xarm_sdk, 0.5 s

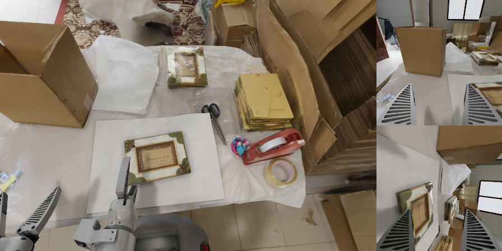R 382 30 142, 91 -8 -42, 42 2 91, 119. L 334 263 216, 92 1 -38, 2 -100 2, 119. Camera 192 -91 779, 48 -10 -87, -11 -99 6
right.set_servo_cartesian([382.2, 29.7, 141.5, 114.6, 2.9, 86.6])
right.set_gripper_position(843)
left.set_servo_cartesian([334.2, 262.9, 215.7, 176.8, -67.4, 4.1])
left.set_gripper_position(840)

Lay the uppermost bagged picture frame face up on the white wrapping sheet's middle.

right.set_servo_cartesian([378.0, 28.7, 140.8, 115.4, 2.4, 86.4])
right.set_gripper_position(850)
